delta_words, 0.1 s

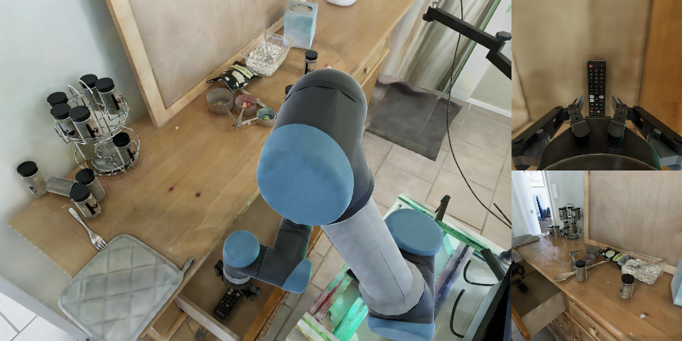R -54 963 344, -8 100 5, 83 10 -56, 59. Camera 1054, 0 78 62, 100 0 0

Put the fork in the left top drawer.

R up 22 near 1 close 29
